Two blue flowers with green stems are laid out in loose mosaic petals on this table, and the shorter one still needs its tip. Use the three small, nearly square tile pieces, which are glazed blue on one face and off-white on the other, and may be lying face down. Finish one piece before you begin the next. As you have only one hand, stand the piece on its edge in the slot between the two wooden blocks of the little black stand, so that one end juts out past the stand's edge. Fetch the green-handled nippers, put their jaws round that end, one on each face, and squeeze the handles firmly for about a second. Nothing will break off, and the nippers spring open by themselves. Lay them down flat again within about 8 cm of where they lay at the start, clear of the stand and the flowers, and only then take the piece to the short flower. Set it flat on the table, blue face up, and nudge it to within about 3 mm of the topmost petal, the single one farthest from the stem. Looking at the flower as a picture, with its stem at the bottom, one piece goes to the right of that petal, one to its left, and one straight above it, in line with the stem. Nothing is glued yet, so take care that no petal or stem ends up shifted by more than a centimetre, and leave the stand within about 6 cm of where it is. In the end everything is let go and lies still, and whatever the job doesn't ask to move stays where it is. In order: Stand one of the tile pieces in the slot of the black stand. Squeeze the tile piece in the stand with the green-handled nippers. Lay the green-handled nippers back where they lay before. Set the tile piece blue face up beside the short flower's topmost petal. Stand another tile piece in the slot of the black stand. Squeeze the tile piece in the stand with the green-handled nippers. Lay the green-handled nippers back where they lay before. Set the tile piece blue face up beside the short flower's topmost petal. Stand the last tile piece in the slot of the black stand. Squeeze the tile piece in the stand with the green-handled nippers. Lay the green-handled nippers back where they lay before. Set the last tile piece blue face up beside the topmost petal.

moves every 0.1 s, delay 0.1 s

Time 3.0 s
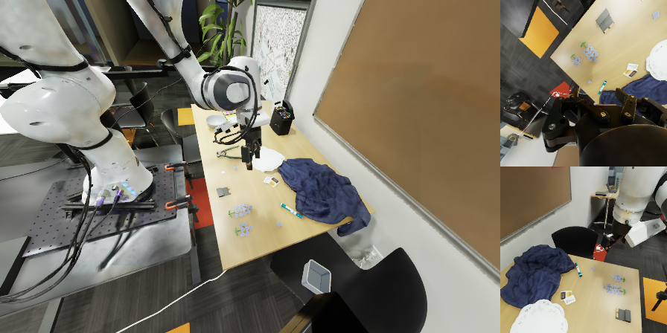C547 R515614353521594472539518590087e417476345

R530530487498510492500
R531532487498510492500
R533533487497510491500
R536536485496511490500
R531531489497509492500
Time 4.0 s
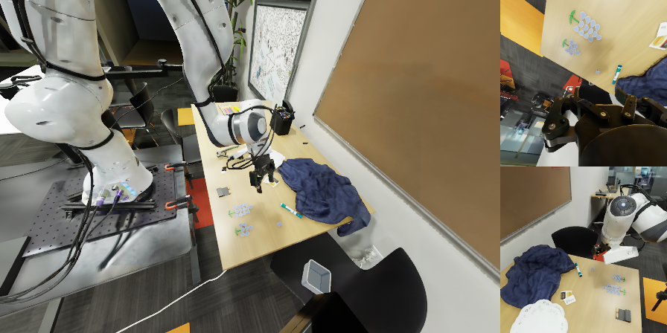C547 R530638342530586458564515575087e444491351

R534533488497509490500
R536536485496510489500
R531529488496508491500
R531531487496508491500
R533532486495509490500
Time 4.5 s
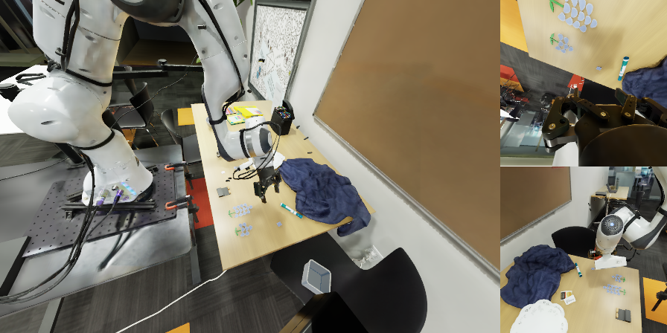C547 R538649338532582453574510567087e454502355

R534531485494509490500
R535534484494510490500
R534535485494510490500
R531530486495508490500
R529527488495507491500
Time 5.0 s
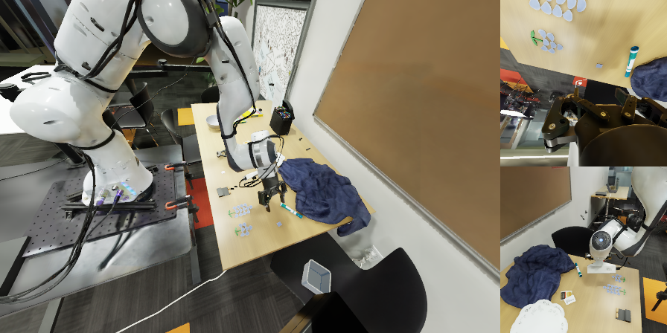C547 R546661332533577445582505556087e462515358

R526522490495506492500
R524517491496505493500
R521513493496504494500
R517509494497503495500
R514507495497502496500
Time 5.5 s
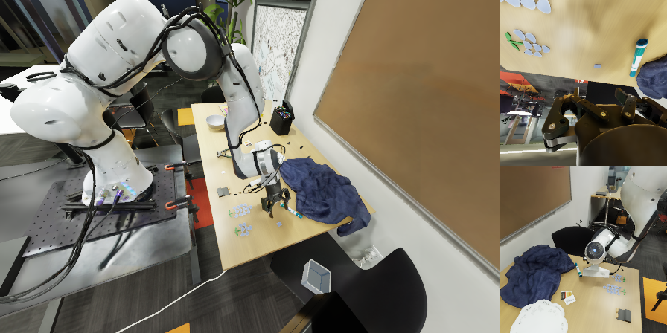C547 R551669330534573441586502551087e466524360

R511507496498502497500
R510507497498502497500
R509507497498502497500
R509508497498502497500
R508505497498501498500
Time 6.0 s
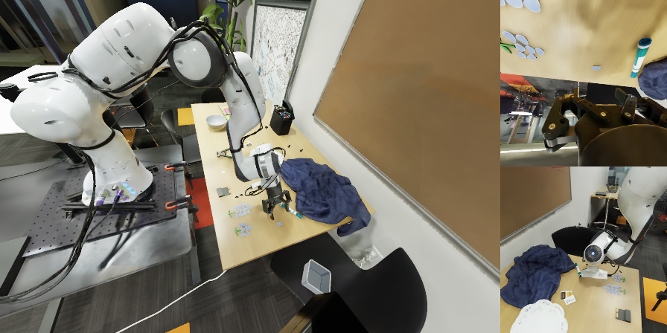C547 R552672329534572440586501550087e467528360

R508503498498501498500
R507500498498501498500
R507498498498501498500
R506497498
R506497498
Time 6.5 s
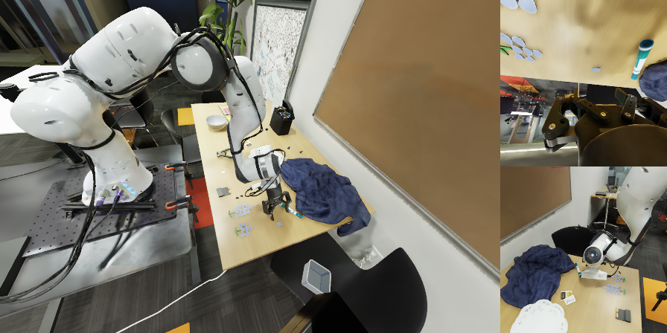C547 R553673329534572440586501550087e468530361

R505498498
R503500499
hold
hold
hold
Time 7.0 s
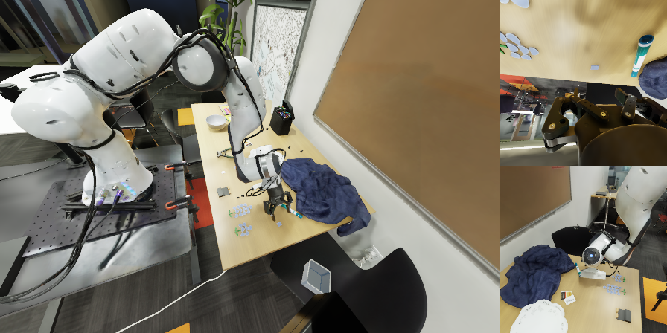C547 R554673329535571438587500550087e468530361

hold
hold
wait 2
R500506500500500500460
R501513500500500500460
R502520499500500500464
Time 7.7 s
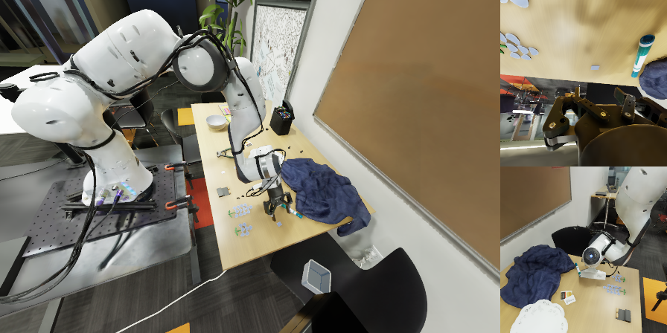C547 R554673328535571438587500550075e468532362

R503524499500499500473
R504526499501499500482
R505526498501499500491
R505519499
R506518499
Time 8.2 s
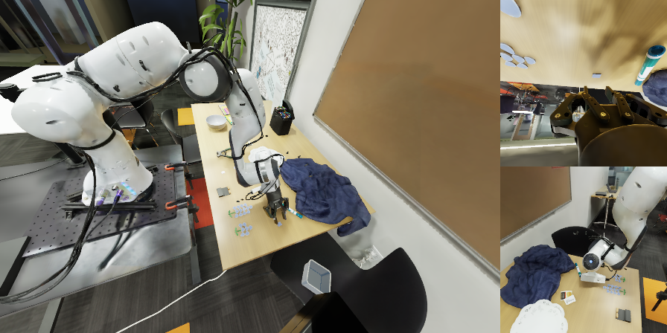C547 R554681328535570438587501550048e469538362

R505516499
R505514499
R504513499
R503513500
R503511500
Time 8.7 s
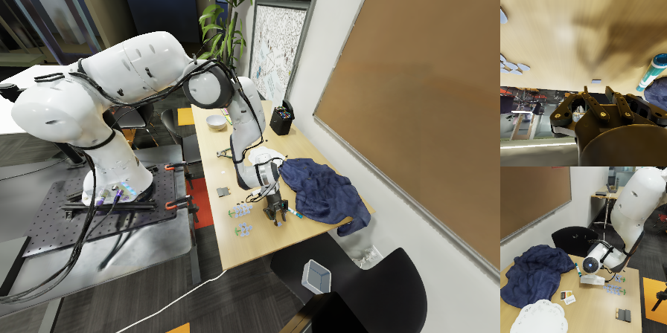C547 R555685328535570438587501550048e470542362

R502510500
R502510500
R502510500
R502511500
R501509500
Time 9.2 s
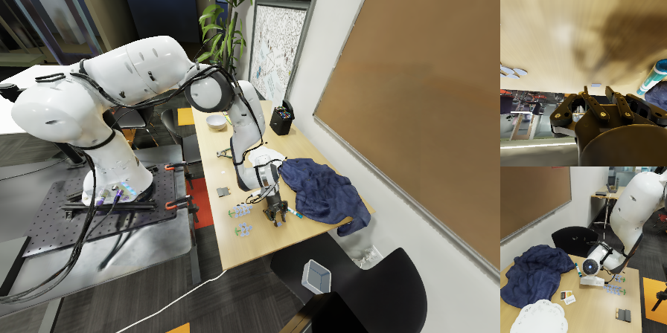C547 R555687328536570438586501550048e471545362

R501507499e501506500
R501505499e501504500
R502504500
R502503502
R501503503
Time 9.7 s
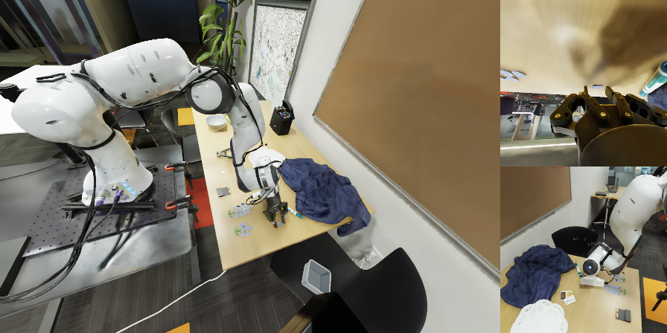C547 R556688327535570438587500549048e471546362

R501503502
R500503501
R500502501
R499502501
R499502501
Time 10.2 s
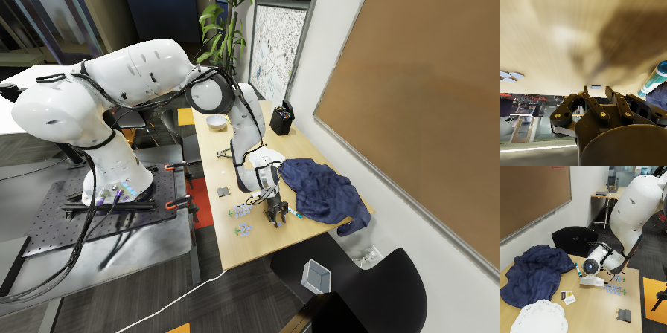C547 R556688328535571439587500550048e471546362

R499502501500499501460
R499502501500499501460
R498503500500499501460
R497503499500500501464
R496504498500500501473
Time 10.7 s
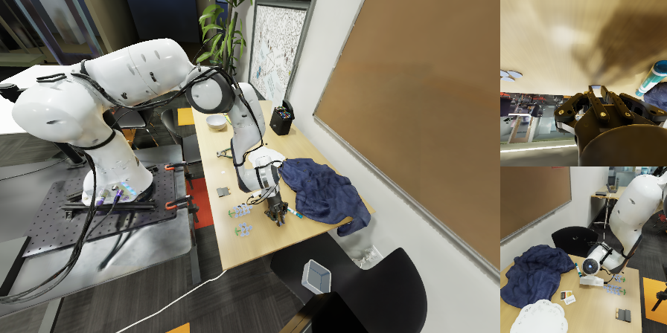C547 R557688328536571439586500551021e471546362

R496504498500501501479
R496504498500501501479
R496504498500501501479
R496504498
R496504498
R496504498
R496504498
R496496498499499502490
R496488498499498503490
R493482500496492508490
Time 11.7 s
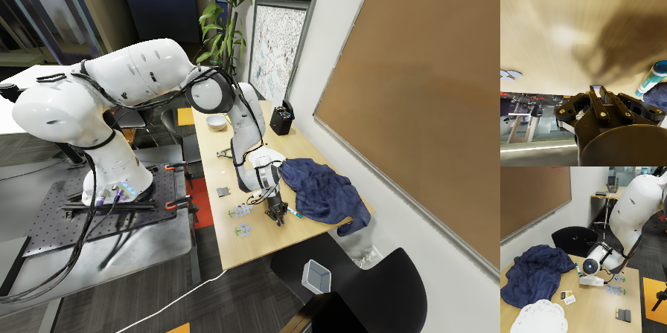C547 R557688328536571439585502553021e470545363

R490475502494487513490
R483473507493484516490
R478472512492482517490
R474474516492481518490
R471476519491480518490
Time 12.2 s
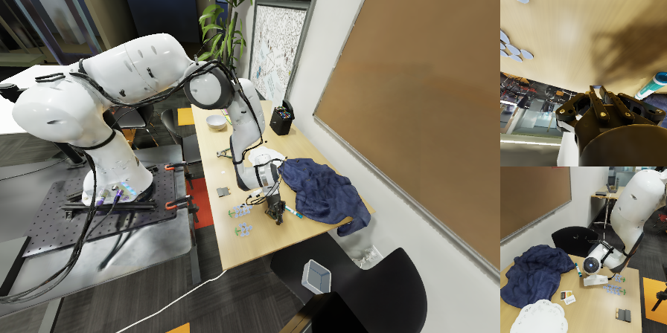C547 R553686330535572440572520566020e470542363

R470477519491480518490
R470478518491479518490
R470478516490479518490
R471478515490479518490
R471478515489479518490
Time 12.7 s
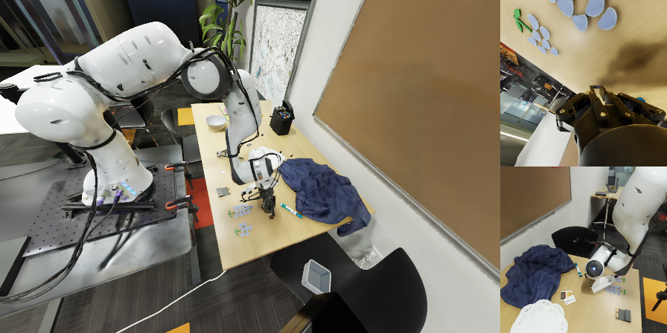C547 R544685337533574442546541579020e468536366

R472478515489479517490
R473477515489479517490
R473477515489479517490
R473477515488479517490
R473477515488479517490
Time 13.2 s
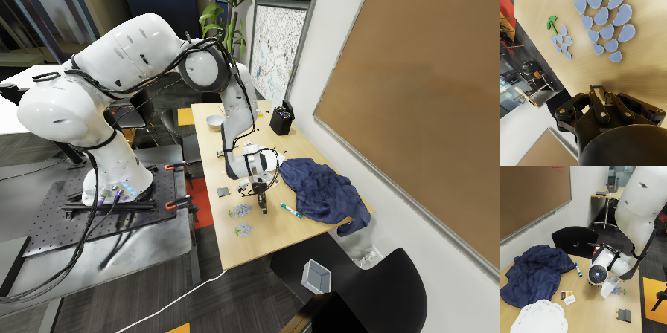C547 R535685343531576442513557581020e466532369

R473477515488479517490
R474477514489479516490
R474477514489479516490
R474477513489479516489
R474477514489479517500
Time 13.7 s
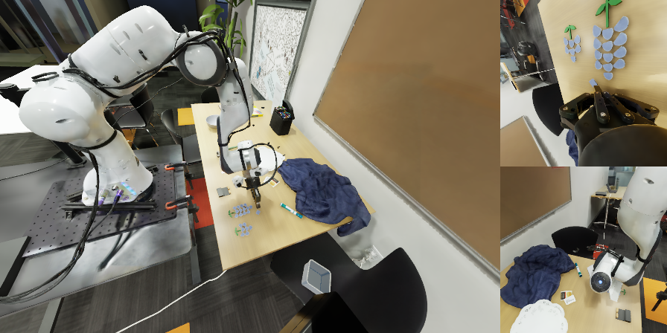C547 R526685349529576442478564573000e464529371

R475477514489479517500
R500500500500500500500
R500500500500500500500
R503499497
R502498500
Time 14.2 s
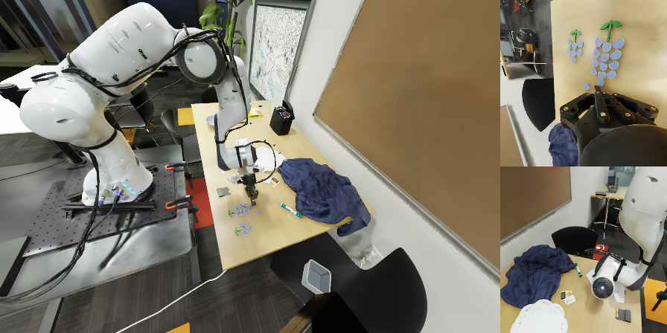C547 R521686351527576442464564568000e463528372

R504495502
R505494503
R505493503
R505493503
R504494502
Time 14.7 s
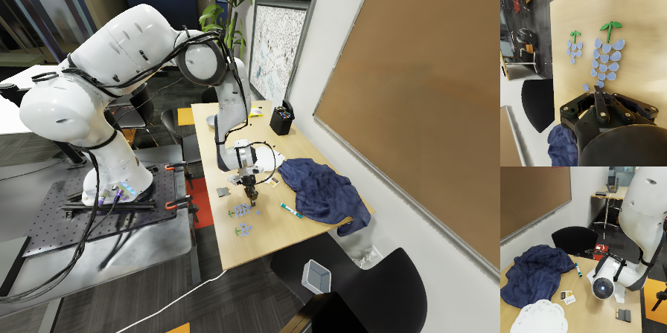C547 R521686351527577442464564568000e464529372

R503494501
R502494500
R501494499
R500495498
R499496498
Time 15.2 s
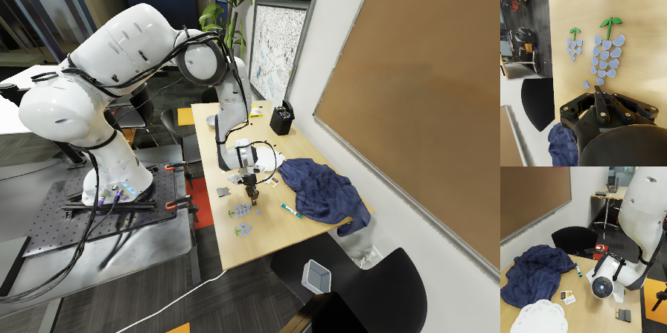C547 R523686352528577442464564568000e464528371

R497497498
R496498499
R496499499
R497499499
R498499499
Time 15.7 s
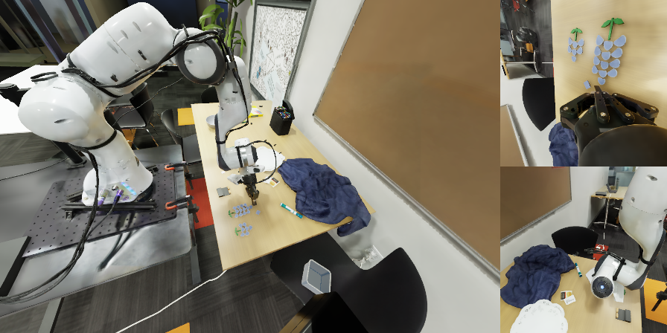C547 R522685352528576442464564568000e464528371

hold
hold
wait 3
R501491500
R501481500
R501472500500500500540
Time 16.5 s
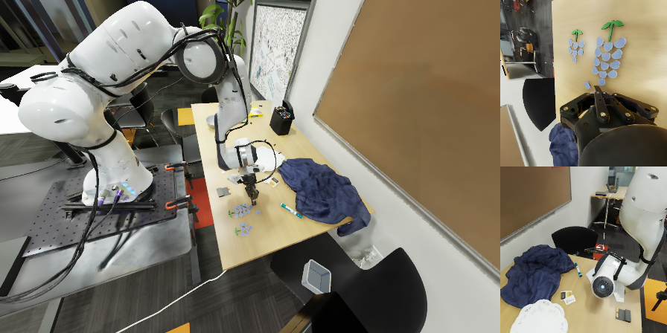C547 R522684351528576442464565568000e463526370

R500467500500500500540
R498474500500500501540
R496484499500500501536
R495493499500501501528
R496499499500501502519
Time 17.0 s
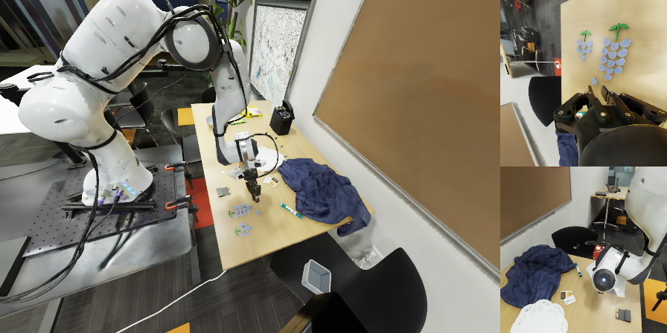C547 R523675352529576442465565568037e461520369

R497501499500501501511
R498501500
hold
hold
hold
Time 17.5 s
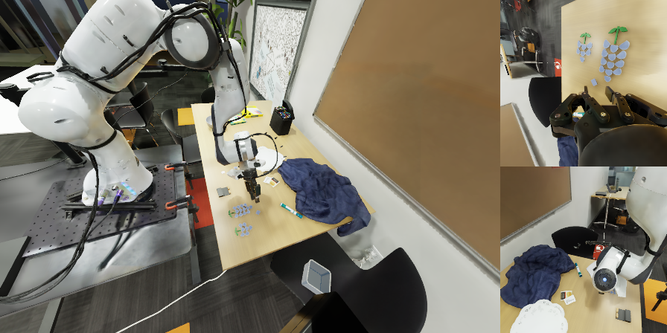C547 R522675351528576442465565568047e461519369

R500501499499499501500e501501500
R499502497498495504500e501501498
R497503493495489507500e503501494
R494505489493483511500e505502490
R493507486490476515500e507502485
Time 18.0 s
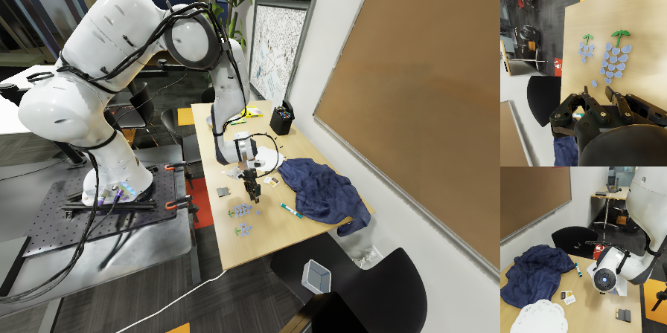C547 R521675350528575441456565562047e461519368

R492508483488470518500e508503480
R492509482486465520500e509503477
R493510483485461522500e509503474
R495510486484458524500e509504473
R497510489483455524500e509504472
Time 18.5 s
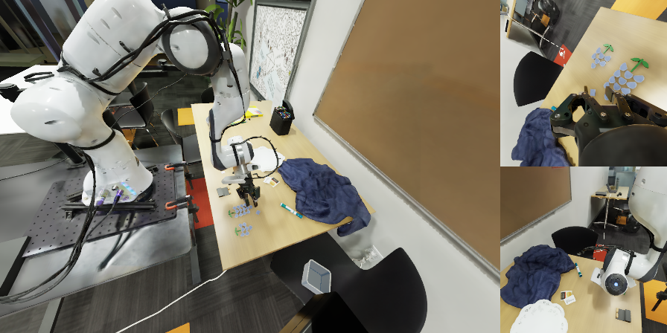C547 R517677343535572440420556522047e463519361

R499509492482453524500e508504471
R501509496482453522500e508505470
R502508500482453521500e507505470
R504507505482454519500e506505470
R506506508483456516500e505506471
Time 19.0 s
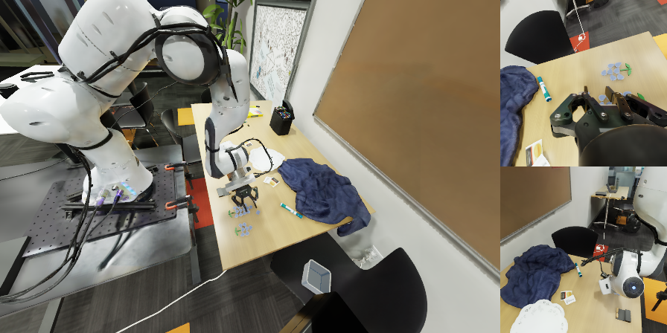C547 R518678340548570447414528459047e465519352

R507505511484459513500e505506473
R507505513485463511500e504506475
R506505514487467509500e504506477
R506505514489472507500e503506480
R504505513492478504500e503506484
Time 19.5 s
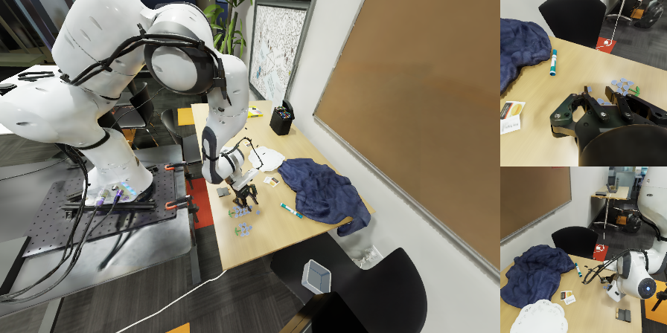C547 R521676343561567458440504420047e466519344

R503506510495485503500e503506488
R500507508498491501500e503506492
R500508506500495501500
R499508506502497500500
R499508505502498500500
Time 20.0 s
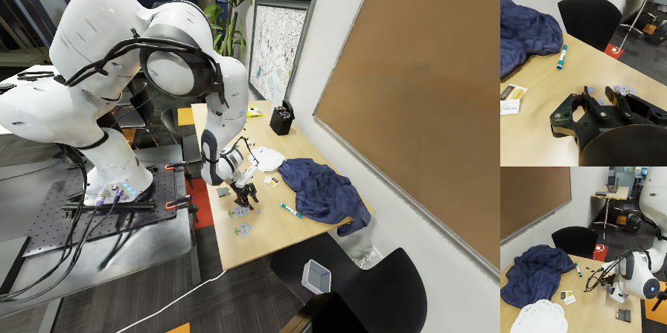C547 R522676345564566461450498413047e466520341

R499508504502498500500
R499508503
R499506502
R501504501
R502502501
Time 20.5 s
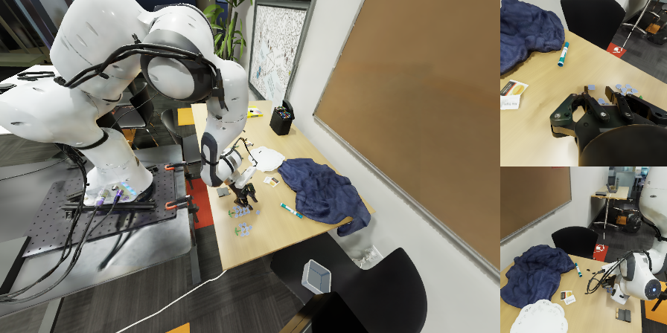C547 R521678346564567463452498412047e467520340

R503501501
R503500501
R502500501
hold
hold
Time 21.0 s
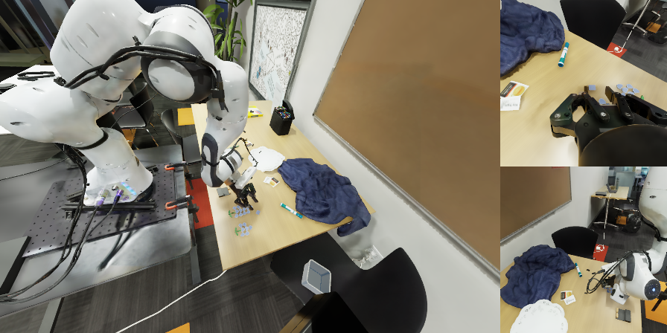C547 R522678346565567463451499413047e467521340

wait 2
R505506498
R510511495
R514515492
R514518490
R512517491
R509516493
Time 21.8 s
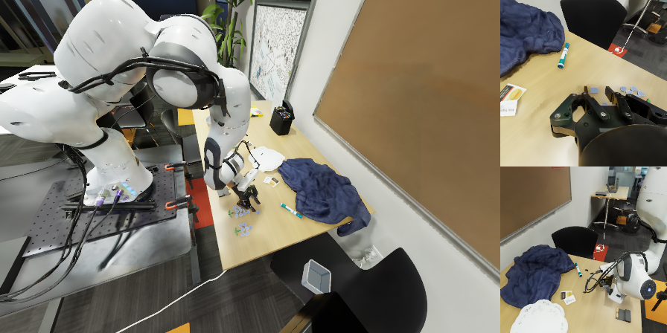C547 R526682344566566463451500413047e469525339

R506515494
R505513495
R503512496
R502512497
R501511497
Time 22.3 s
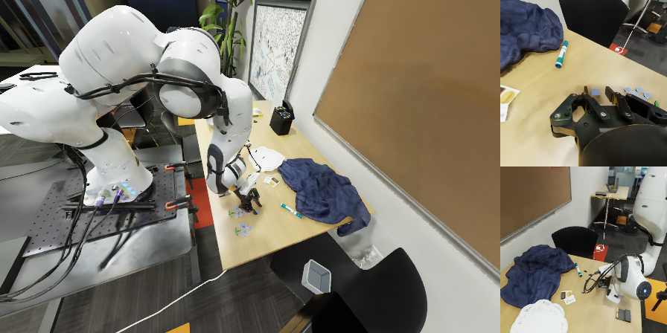C547 R528685343566566463451500413047e470529339

R500511497
R500509497
R500506497
R500504497
R500502497
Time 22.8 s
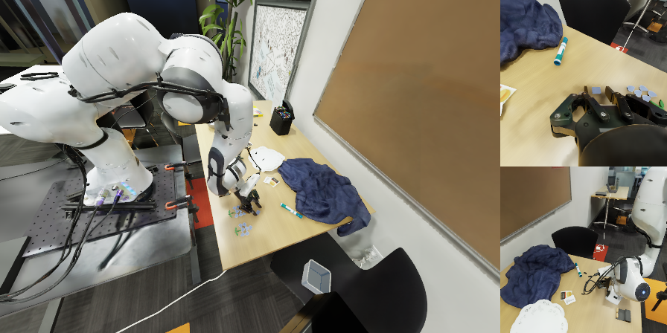C547 R528688343565566463451500413047e471531339

R500501497
R500501497
R500501498
hold
hold
hold
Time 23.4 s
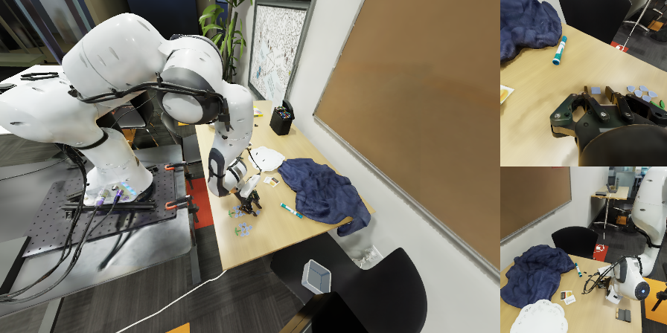C547 R528688343565567463451500413047e471531339

hold
hold
R500499500500500500460
R500499500500500500460
R499499499500500500460
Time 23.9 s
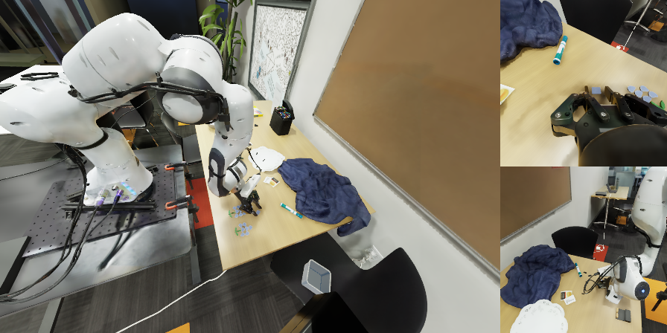C547 R528688343565567464452500412031e471531339

R498500498500500501464
R497500497500501501474
R497500497500501501479
R497500497500501500479
R497500498500501500479
R497500498
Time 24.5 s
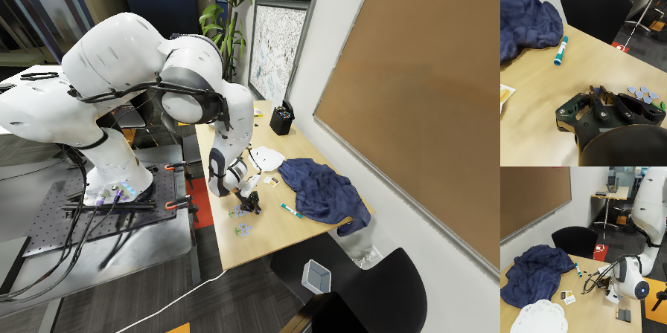C547 R528688343565567464451500413021e470531338

R497500499
R497500500
R497500500
R497493500501501501490
R497486500501501502490
R497479500506503507490
R499472501509504511490
R502465502512506514490
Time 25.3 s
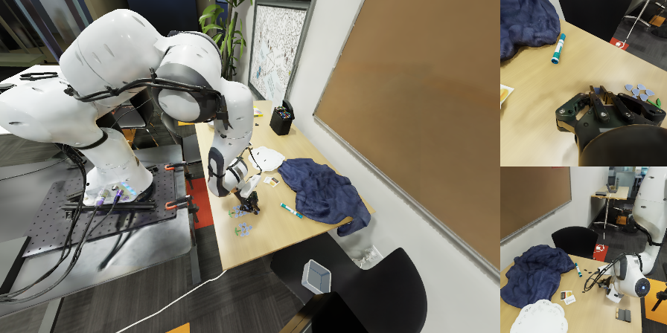C547 R526687342559573465449500414021e469528336

R504461502513506515490
R498465508514507516490
R492471514515507516490
R486480519516507516490
R481487522516507516490
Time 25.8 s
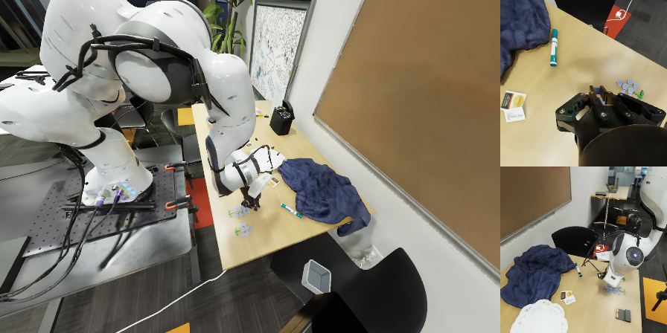C547 R523677344537590476440504420021e465518330

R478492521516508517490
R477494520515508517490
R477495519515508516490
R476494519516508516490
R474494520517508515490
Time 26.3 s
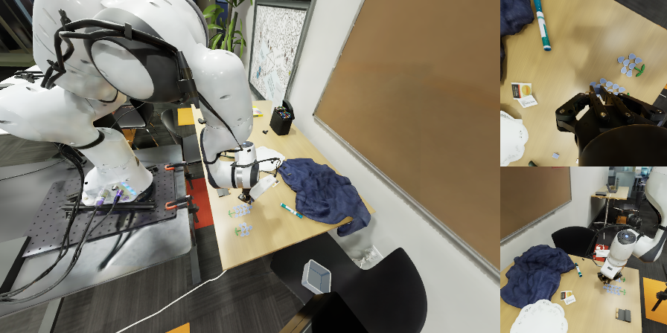C547 R515677352513599492429504430020e462516324

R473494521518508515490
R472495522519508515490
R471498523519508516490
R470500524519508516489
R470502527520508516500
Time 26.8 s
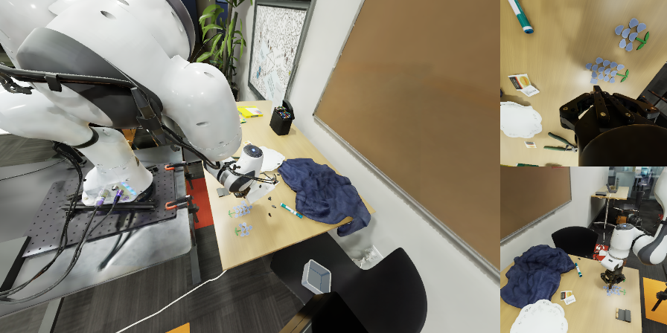C547 R505674358495599514419504441000e458518309

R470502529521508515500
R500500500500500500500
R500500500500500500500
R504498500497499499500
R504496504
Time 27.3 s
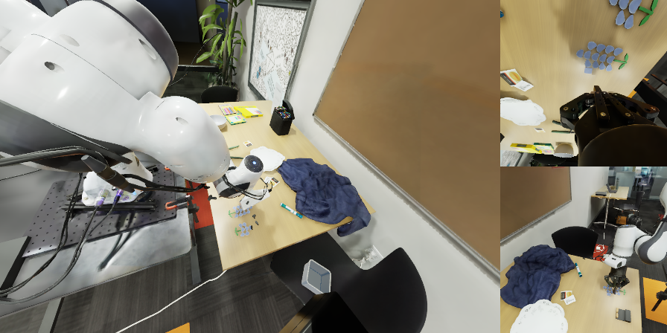C547 R499675360488596526416504446000e454523298

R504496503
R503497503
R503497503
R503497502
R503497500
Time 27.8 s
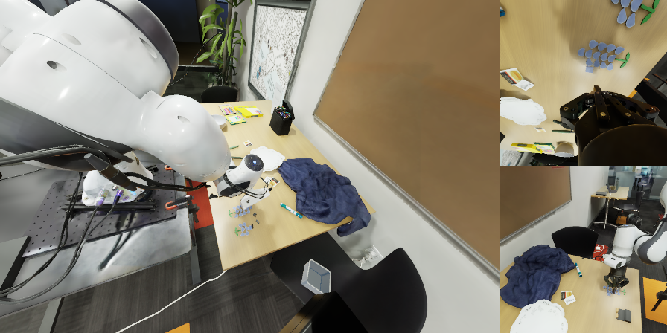C547 R500675361489596525416504447000e454523299

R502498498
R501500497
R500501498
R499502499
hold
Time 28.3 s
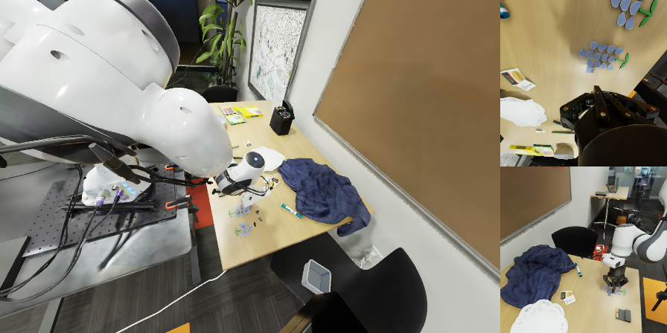C547 R500674361488597523416503446000e455522300

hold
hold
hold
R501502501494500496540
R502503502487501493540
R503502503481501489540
